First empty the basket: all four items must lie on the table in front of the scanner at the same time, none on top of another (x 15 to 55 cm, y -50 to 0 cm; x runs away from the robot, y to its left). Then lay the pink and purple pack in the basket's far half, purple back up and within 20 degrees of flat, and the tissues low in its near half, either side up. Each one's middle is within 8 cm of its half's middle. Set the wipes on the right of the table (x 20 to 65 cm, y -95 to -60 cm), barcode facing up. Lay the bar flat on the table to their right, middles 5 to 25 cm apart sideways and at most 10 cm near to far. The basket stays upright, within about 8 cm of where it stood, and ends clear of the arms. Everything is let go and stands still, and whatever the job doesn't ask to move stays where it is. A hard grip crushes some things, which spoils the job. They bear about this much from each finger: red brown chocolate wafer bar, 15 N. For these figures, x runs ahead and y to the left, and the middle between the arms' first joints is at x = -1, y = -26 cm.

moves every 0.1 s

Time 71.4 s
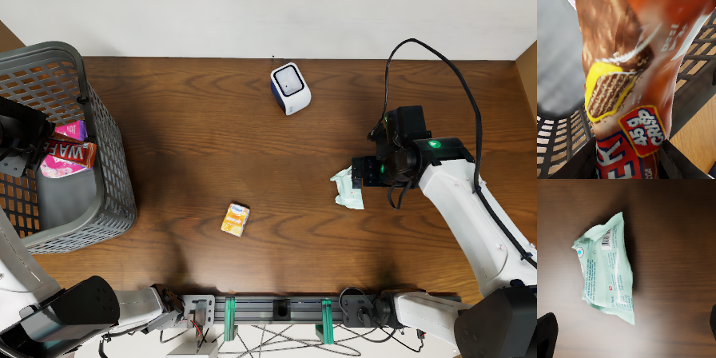C570 R560665311498598520600501503091 L402616309482591537537471588034

L535489504503511504500
L537496503501511504500
L544499506500513504500
L532496503501509504500
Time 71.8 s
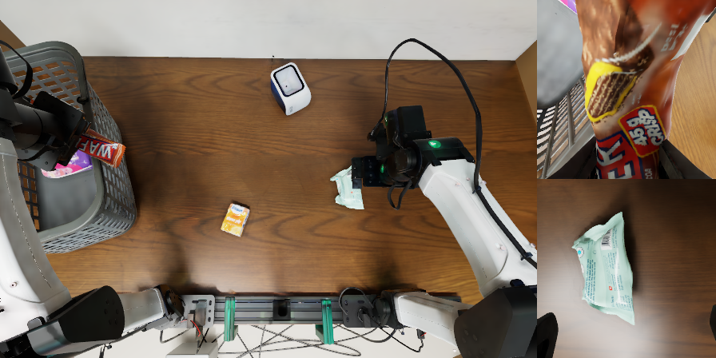C570 R560665311498598520600501503091 L415618312487592537550474582034

L530498502501507503500
L532500503501507504500
L540504504500510503500
L530500502501507503500
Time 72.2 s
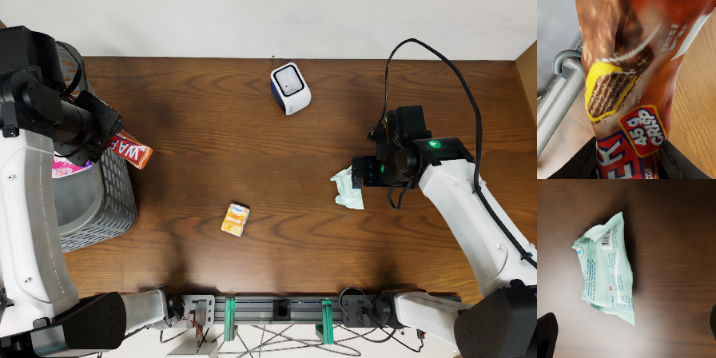C570 R560665311498598520600501503091 L424621315490593535559477577034

L528501501500506503500
L530504503500507503500
L537509504499509503500
L528506503499506502500
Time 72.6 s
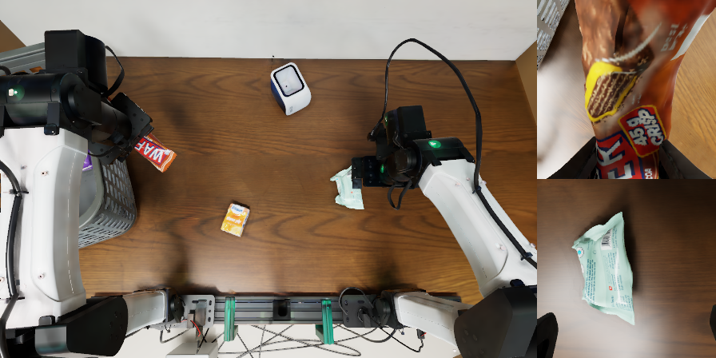C570 R560665311498598520600501503091 L436625317493594533569480570034

L527508503498506502500
L529512505498506503500
L536517506496508503500
L527513504497506503500
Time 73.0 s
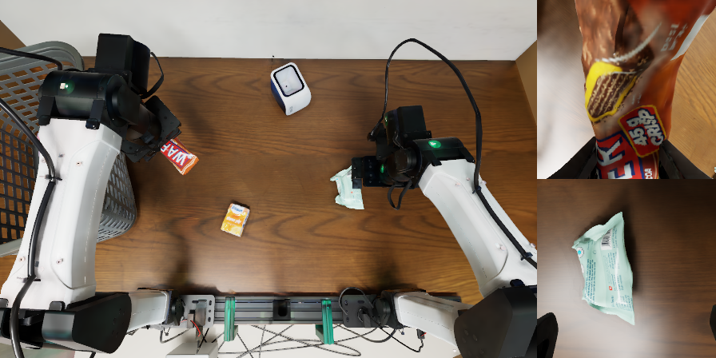C570 R560665311498598520600501503091 L446630318495595530575484564034

L526513504498506503500
L529514504498506503500
L535517504497508503500
L527514503497506502500
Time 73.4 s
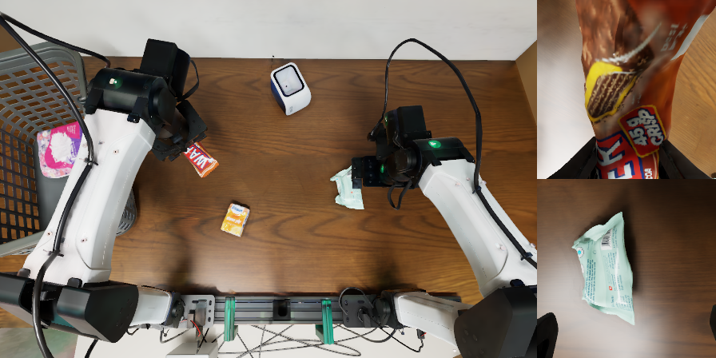C570 R560665311498598520600501503091 L456636320496597526581488558034

L526514503497506502500
L529515504498507502500
L536519505497509502500
L528515503498506502500
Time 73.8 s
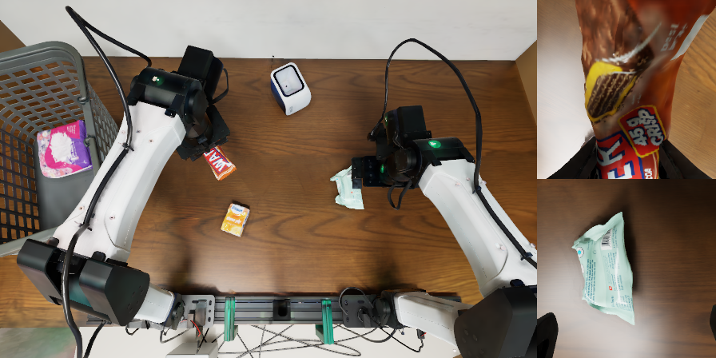C570 R560665311498598520600501503091 L466644321497598520587492549034

L528514502498506502500
L531514503498507502500
L537518504497509502500
L530512505499506502500
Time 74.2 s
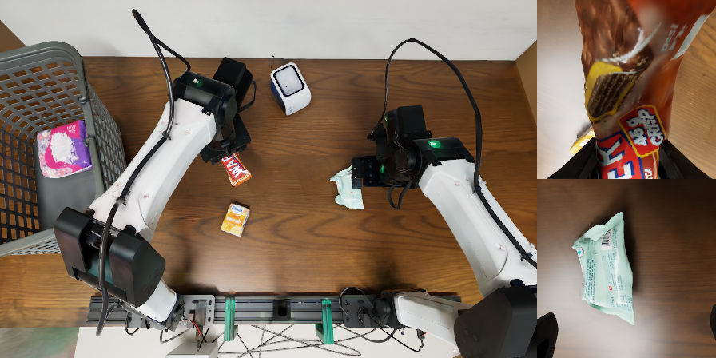C570 R560665311498598520600501503091 L474651321496599514590497543034

L531507508501506501500
L535504510502507500500
L541508511501509500500
L533506508501507500500
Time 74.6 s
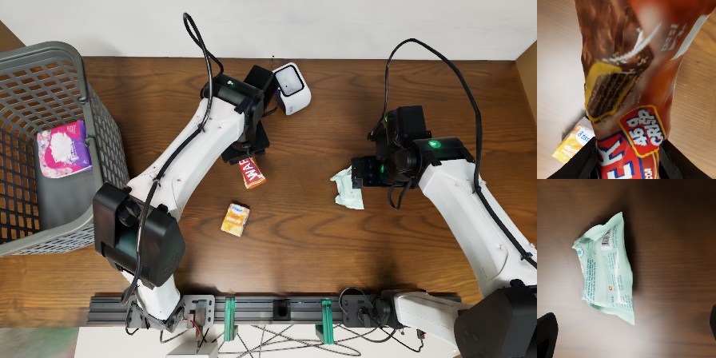C570 R560665311498598520600501503091 L484659322495600508594502534034

L533506508501508500500
L537505509502509499500
L543509509501511499500
L536507506501509499500
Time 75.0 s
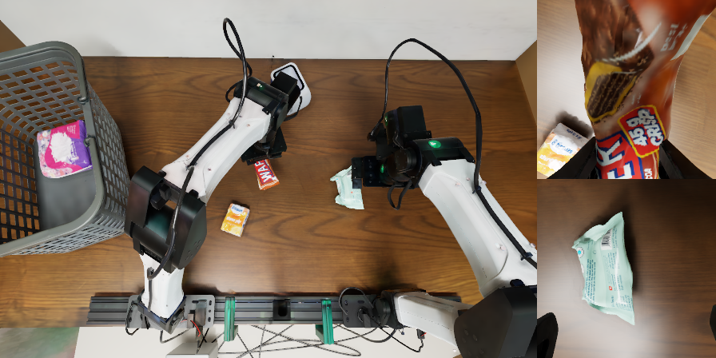C570 R560665311498598520600501503091 L494666324493600505596505526034

L535508506500509499500
L538508506500510499500
L543512505500512500500
L535509501499510500500
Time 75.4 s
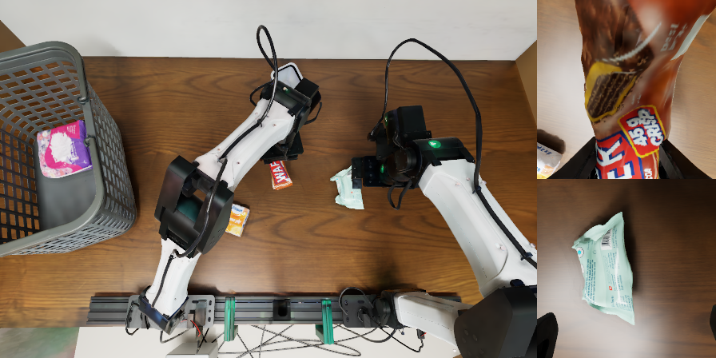C570 R560665311498598520600501503091 L503672326493600504598506518034

L533511499499510500500
L533512500500510499500
L537516500500511499500
L532513498499509499500
